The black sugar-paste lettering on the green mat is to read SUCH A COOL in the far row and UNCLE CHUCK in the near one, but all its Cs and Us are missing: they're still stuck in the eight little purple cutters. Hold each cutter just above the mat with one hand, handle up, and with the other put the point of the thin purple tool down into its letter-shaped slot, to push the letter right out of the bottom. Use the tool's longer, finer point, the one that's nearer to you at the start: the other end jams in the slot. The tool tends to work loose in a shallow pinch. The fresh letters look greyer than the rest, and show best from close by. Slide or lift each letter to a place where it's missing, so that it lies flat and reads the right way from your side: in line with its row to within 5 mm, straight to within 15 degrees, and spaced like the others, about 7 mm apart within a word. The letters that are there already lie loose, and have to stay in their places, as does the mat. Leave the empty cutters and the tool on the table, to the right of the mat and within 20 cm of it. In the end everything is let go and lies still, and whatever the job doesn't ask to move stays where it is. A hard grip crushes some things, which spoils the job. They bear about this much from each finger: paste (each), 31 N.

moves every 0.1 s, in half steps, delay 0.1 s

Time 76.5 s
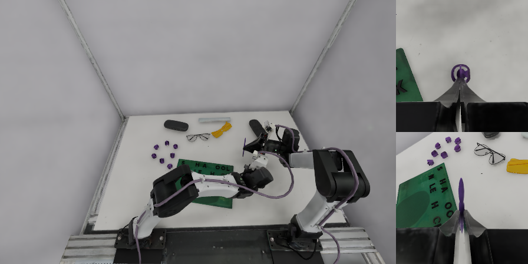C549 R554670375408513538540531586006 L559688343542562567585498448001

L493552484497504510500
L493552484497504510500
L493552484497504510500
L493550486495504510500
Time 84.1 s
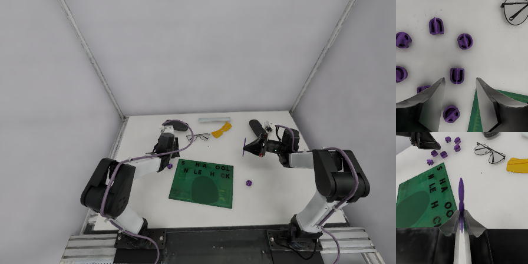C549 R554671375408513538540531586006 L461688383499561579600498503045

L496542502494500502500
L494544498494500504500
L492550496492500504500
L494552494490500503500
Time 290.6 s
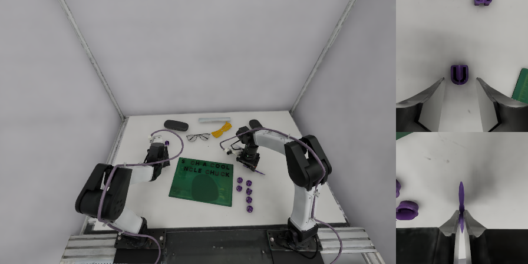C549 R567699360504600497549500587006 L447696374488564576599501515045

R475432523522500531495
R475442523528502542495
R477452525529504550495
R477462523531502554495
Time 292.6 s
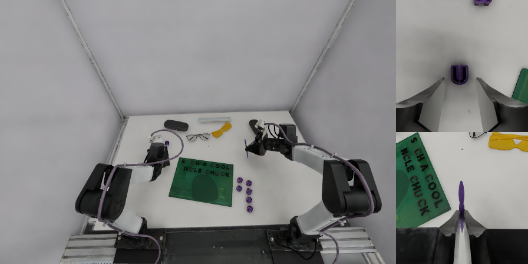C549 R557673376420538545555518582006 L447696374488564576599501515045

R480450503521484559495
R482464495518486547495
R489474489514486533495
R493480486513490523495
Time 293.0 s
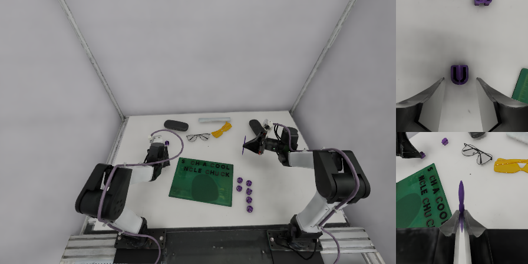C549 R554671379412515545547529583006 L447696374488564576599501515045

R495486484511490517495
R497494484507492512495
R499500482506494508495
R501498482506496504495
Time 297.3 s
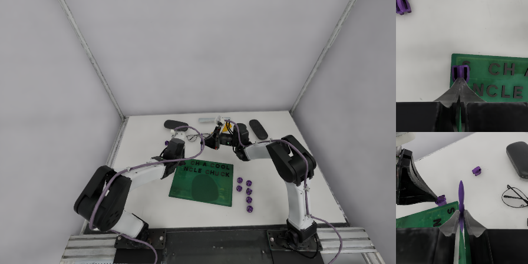C549 R501671386404508528529526592006 L473686372508565575599502487001

R429502522506498498495 L567486522508514492500
R427502510508496500495 L549494519508510492500
R437500511508498500495 L535502520506506494500
R437496515510498503495 L529508518506504494500
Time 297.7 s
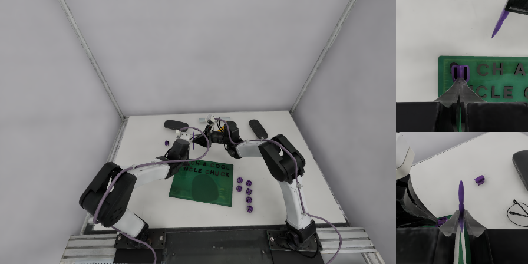C549 R490671388403507525526524593006 L478687372512565575599502483001

R453498514508500502495 L525508513504504494500
R468510500506500502495 L524512509502504496500
R480516493 L520514503502504496500
R484520491 L518522501
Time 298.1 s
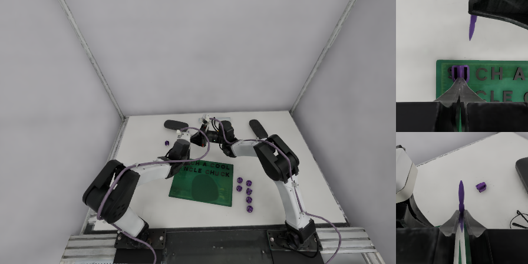C549 R485671389403506524525523594006 L479688373512564576599501483001

R485520489 L516524499498504498500
R487526485504500500495 L514520497
R487530483 L514516495
R489532483500500498495 L516510497
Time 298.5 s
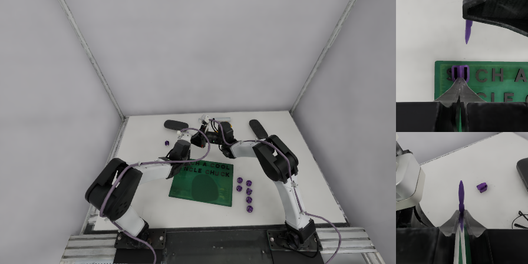C549 R484672388403506525525522594006 L479690374512564576599501483001

R489532483 L516510497
R489530485 L516510497
R491526489 L514510497
R490520491 L512506497
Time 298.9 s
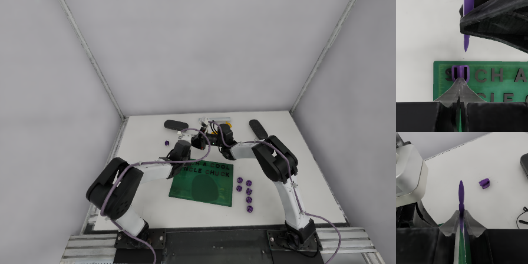C549 R484674387403507524525523594006 L480691374513564576598501482001

R492518494 L508502498
R492516494 L504500498
R492514494
R494510496
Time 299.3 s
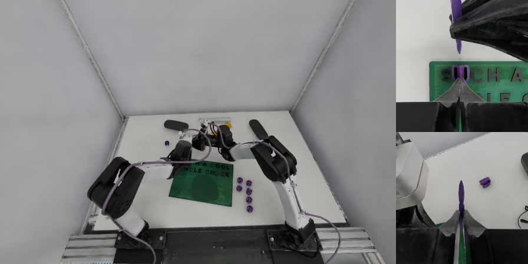C549 R484676386403507525525523594006 L481691374514564576598500481001

hold
R500496502
R502496502
hold
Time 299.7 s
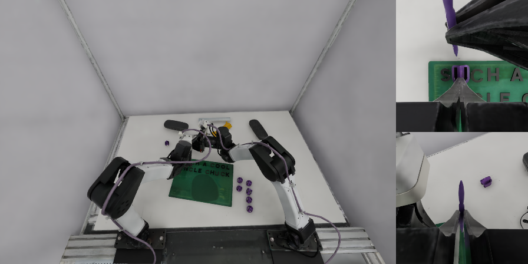C549 R483676386403506525525522594006 L481691373514564575598500481001

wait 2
R499504490500498500495 L500508500502502500500
R495508482 L500516500
R495508480502498502495 L500518500
R491504479 L502510502
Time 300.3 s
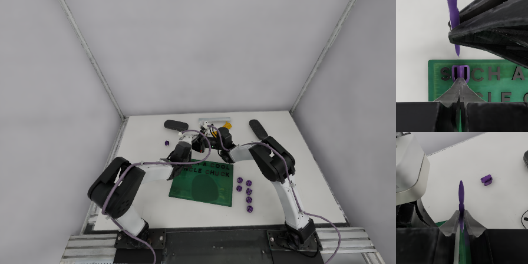C549 R483678384403507524525522594006 L481693373515564575598500481001

R489498481504498504495 L502500506
R491498483 L502494506
R493500484 L502496506
R495506488 L502496504
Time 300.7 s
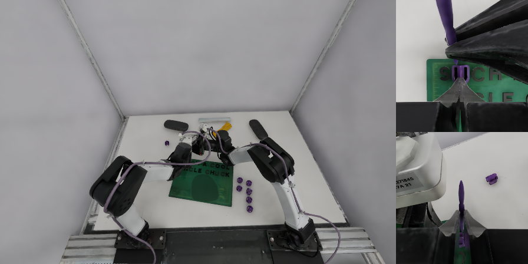C549 R482679382403506524524521595006 L481694373515564575598500481001

R496510492 L500498504
R496506496
R496508498
R496506498
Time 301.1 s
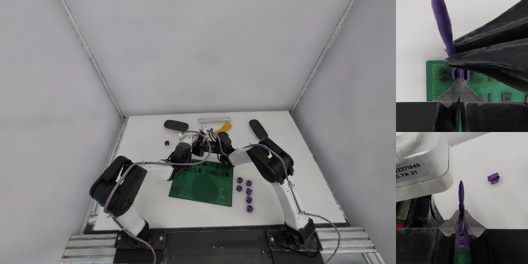C549 R482679381403505524524520595006 L482694373515564576598499481001

R496504498
R496502498
R496502496
R498502498
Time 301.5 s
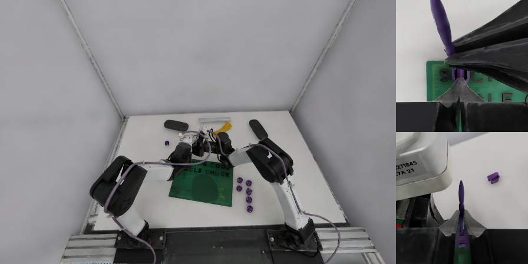C549 R482680381403505524524520595006 L482694373515564576598500480001

hold
hold
hold
R500506500498500500495
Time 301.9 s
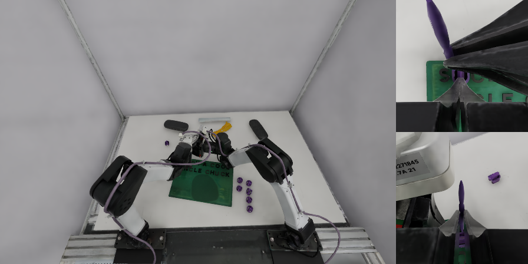C549 R482680380403505524524520595006 L482694373515564576598500480001

R500512500496500498495
R500514500
R500516500
R500516498496500498495
R500516500
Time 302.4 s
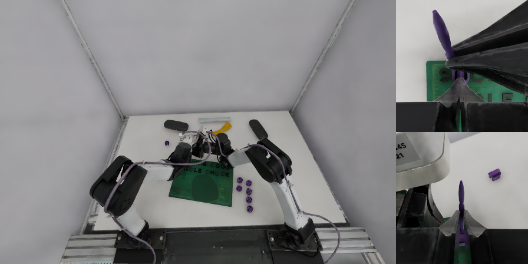C549 R482682380403506524524521595006 L482694373515564576598500480001

R500516500
R500516500
R500514500
R500514500
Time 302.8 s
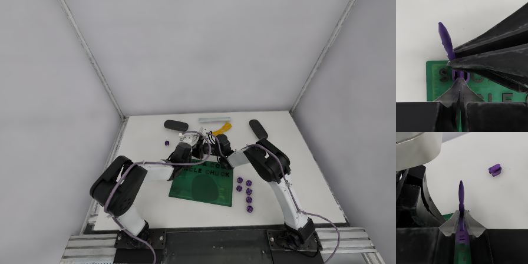C549 R482685380403507523524522594006 L482694373515564575598500480001

R502518498498500498495
R502524496496500496495
R502526496494500494495
R504530494492500492495
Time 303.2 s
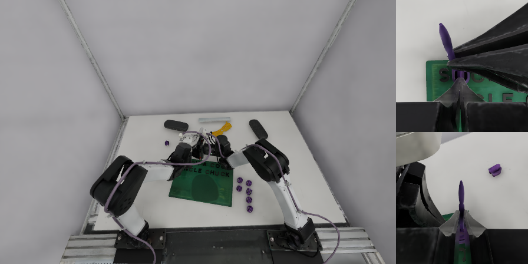C549 R482685380403506524524522595006 L482694373515564575598500480001

R504536492490500491495
R506538492490500491495
R507544490489500489495
R509548490487500487495
R509550488487500487495
R509556486485500487495
R511562487483500485495
R511564485483500485495
R511570485481500483495
R513576483479500481495
R513580481479500481495
R513584481477500481495 L502492504
R515590479475500479495 L502488506502502500500
R515594479473500479495 L502486508
R515598477473500477495 L504486508
R517604475471500474495 L504486506
R517606475471500474495 L506486506
R519608475469500474495 L506486508
R519610473469500474495 L504486508
R519612473469500472495 L504486508
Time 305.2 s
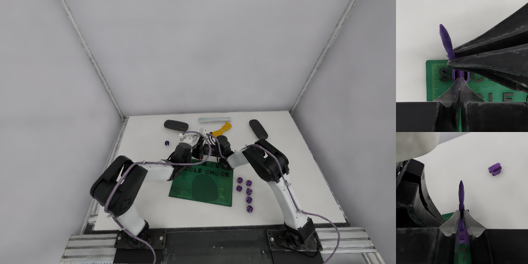C549 R482686380403506524524522594006 L482694373515564575598500480001

R520616471469500472495 L504486506
R520618471467500472495 L504486506
R522622471468500470495 L504488506
R522624469466500470495 L504492506
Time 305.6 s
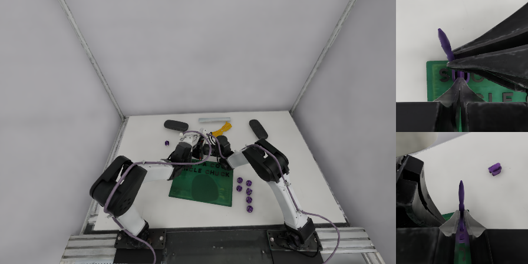C549 R482686380403506524524522594006 L482693373516564575598501479001

R522628469466500470495 L502498502
R522630467464500468495
R524634467464500468495
R524636467462500468495
R524640465462500466495
R524640465462500466495
R524640465462500466495
R524640465462500466495
R524640465462500466495
R524640465462500466495
R524638465462500466495
R524640465462500466495
R524640465462500466495
R524638465462500466495
R524640465462500466495
R524640465462500466495
R524640465462500466495
R524640465462500466495
R500500500500500500495
hold
R500506500
R500508498
R500490500
R502474502
R502452508
R503430514
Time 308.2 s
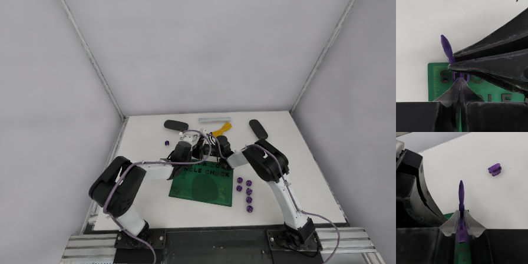C549 R482686380403506524525522594006 L482692374516563576598501479001

R504418530
R506404544
R503396554508496504495 L496502498
R507392562512494509495 L494506496
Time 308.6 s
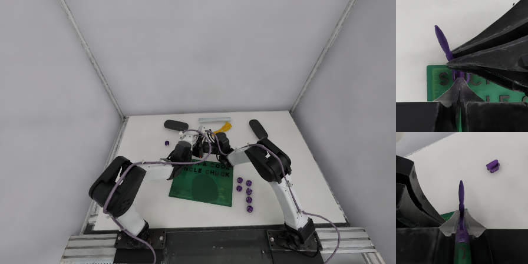C549 R482684382403511524526527593006 L482692375517562577598500479001

R536400544512498509495 L494508492
R567410530514502507495 L495512488492502504500
R569426522514504505495 L495514486492502504500
R587432515514508505495 L489508483490500507500
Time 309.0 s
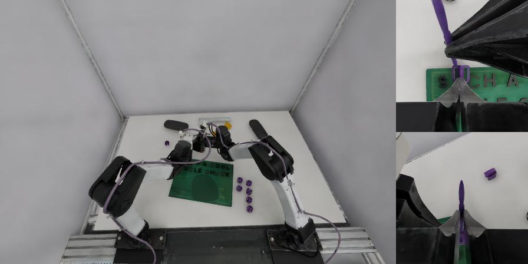C549 R484679385403510520523529593006 L484690375519560577597497478001

R596434511514508505495 L473506483489494513500
R614440506512508503495 L461506480487492517500
R595442513512508503495 L457508484489490519500
R597448515510508501495 L452502489491486520500
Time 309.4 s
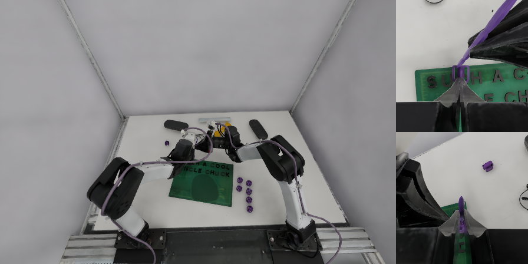C549 R494677383403510522524529593007 L487688374525561576596494474001

R602458509510510501495 L452496493495486518500
R597464485506504498495 L474468507504490508500
R565460477508498500495 L489456515508492502500
R563454479510496503495 L512456509510496499500
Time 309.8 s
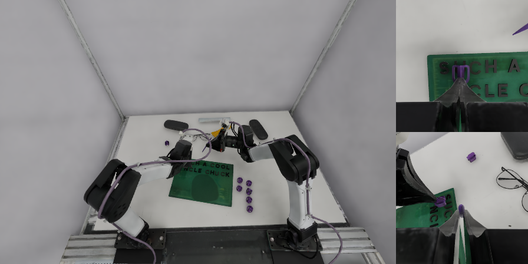C549 R510677385405512530532531589006 L482689371516567572598500479001

R569458478510496501495 L528466495510500499500
R588468473506498500495 L541476480508502498500
R571464480508498500495 L539478482508502498500
R569464480508496500495 L547480474506504498500
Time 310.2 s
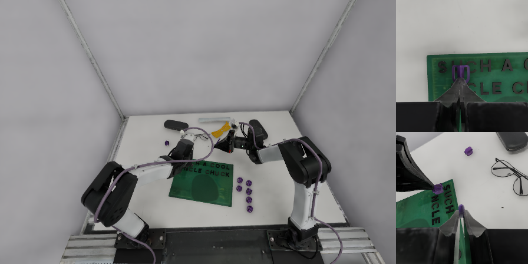C549 R521675382406513532534532588006 L484686370516566573598501478001

R569468474506494498495 L552482469506504498500
R584476466504496498495 L566484457506506496500
R569476474 L556482469508504496500
R569476474502498498495 L556480469508504494500
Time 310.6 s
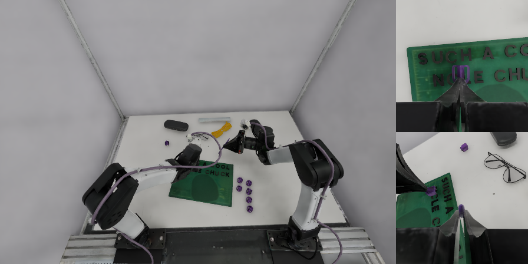C549 R532674381407513534536532588006 L492687363519567572596502473001

R570478472502496498495 L554480469508502496500
R584482468500498498495 L568480460506506496500
R569480476 L556480471506504496500
R557480477502498500495 L558482471506504494500
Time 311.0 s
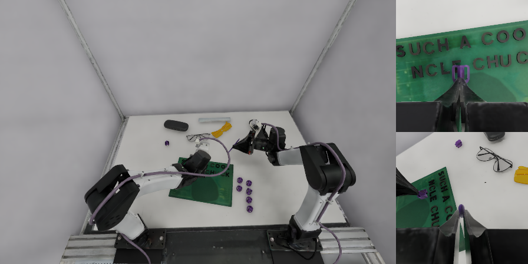C549 R544673379408514537540532586006 L500686356523567571594502467001

R545482476502498500495 L558488469506502496500
R551482477500500500495 L570492456504506498500
R543480482 L583494450504510498500
R525480483 L579500450504508500500
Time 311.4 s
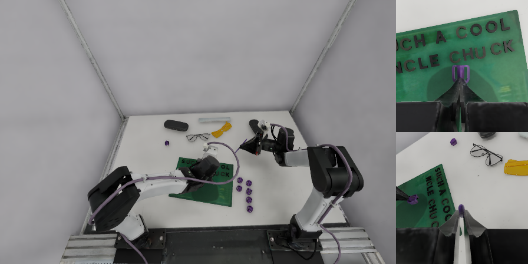C549 R552672378410514540543532585006 L509684349528566570593500462001

R505484482502492500495 L573502452504506500500
R499486482502492500495 L573502450504506500500
R501486482502492500495 L575500450502506500500
R501486484502492500495 L575500450502506500500
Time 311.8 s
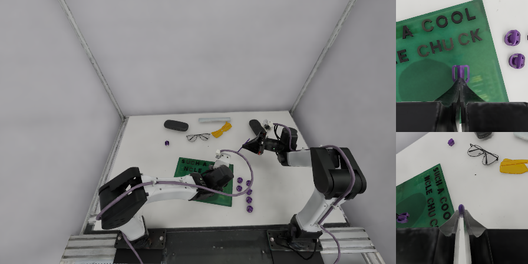C549 R553672378410514541543532584006 L521684340533566567589500455001

R501486486502494500495 L577500450504508500500
R503490490 L575502450504508498500
R502496496 L577502448504508498500
L556502465504504498500
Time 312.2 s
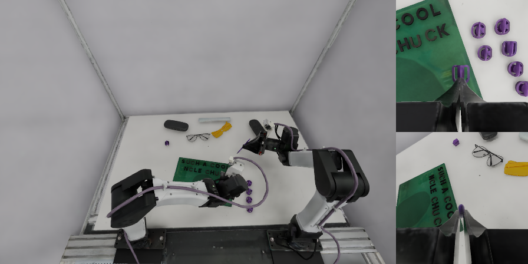C549 R553669376409513538541530586006 L532684332538566564586500449001

R502504500 L558502469504504496500
L556506473506504494500
L555506475506504494500
L541522482506502496500
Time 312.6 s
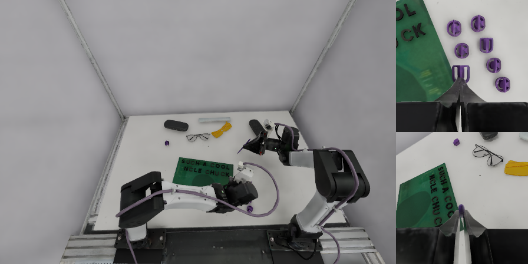C549 R553669376409514538540531586006 L540685326542566563584499445001

L526528493504500496500
L518530503506496494500
L516526505506496494500
L510526505506496494500
